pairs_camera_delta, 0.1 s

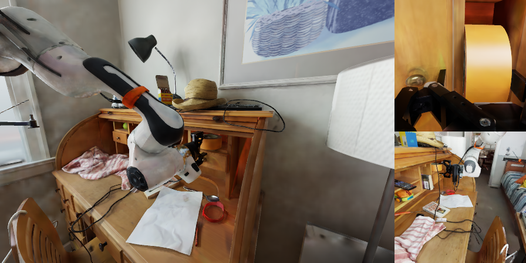R 37 61 582, 53 -15 84, 1 -98 -18, 78. Camera 435, 1 -98 -19

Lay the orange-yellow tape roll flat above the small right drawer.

position x=-6 y=+0 z=-10 rotation rx=+0.1 ry=+0.0 rz=-0.3 grip=-1
